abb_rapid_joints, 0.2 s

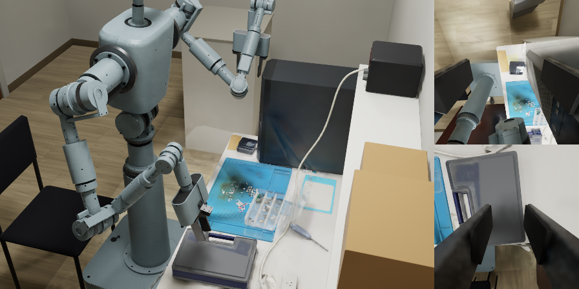R joints 117 -73 -84 -119 21 125 5, 391 -387 176, 28 0 -96, -1 -100 -1, 38. L joints 27 103 48 120 -103 138 -1, 267 484 312, -3 -2 -100, 100 -3 -3, 88. Camera 836 -1473 1315, -28 77 -56, 94 34 0
T_ROB_R: MoveAbsJ [117.2,-72.6,-83.6,-118.9,20.6,124.7,4.6], vmax, fine, tool0;
T_ROB_R: g_MoveTo 38.0;
T_ROB_L: MoveAbsJ [26.7,103.1,48.3,119.5,-103.5,138.4,-0.8], vmax, fine, tool0;
T_ROB_L: g_MoveTo 87.8;

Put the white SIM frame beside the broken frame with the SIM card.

T_ROB_R: MoveAbsJ [118.6,-77.6,-90.8,-117.0,15.5,123.8,8.3], vmax, fine, tool0;
T_ROB_R: g_MoveTo 19.8;
T_ROB_L: g_MoveTo 87.6;
